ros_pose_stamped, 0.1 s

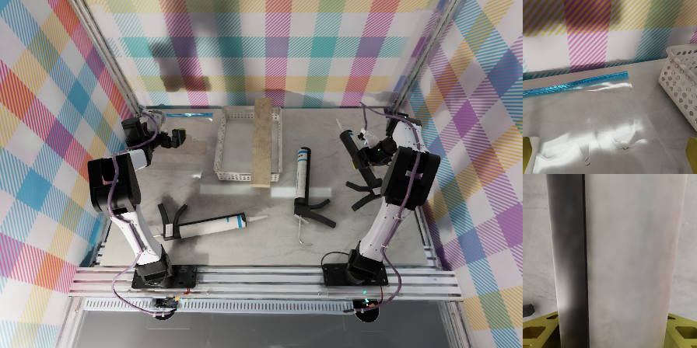R 373 -378 88, 10 34 -94, 31 -90 -30, 49. L 524 333 133, 84 -37 -40, -36 -93 10, 99. Camera -189 -9 980, 51 0 -86, -1 -100 -1
right_pose: {position: {x: 0.3730, y: -0.3785, z: 0.0883}, orientation: {x: -0.973, y: -0.146, z: -0.075, w: 0.163}}
right_gripper: {position: 0.0490}
left_pose: {position: {x: 0.5243, y: 0.3331, z: 0.1332}, orientation: {x: 0.825, y: -0.128, z: 0.531, w: 0.141}}
left_gripper: {position: 0.0994}

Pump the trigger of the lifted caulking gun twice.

right_pose: {position: {x: 0.3729, y: -0.3398, z: 0.1208}, orientation: {x: -0.961, y: -0.129, z: -0.090, w: 0.228}}
right_gripper: {position: 0.0056}
left_pose: {position: {x: 0.4984, y: 0.3008, z: 0.1643}, orientation: {x: 0.805, y: -0.155, z: 0.545, w: 0.178}}
left_gripper: {position: 0.1000}
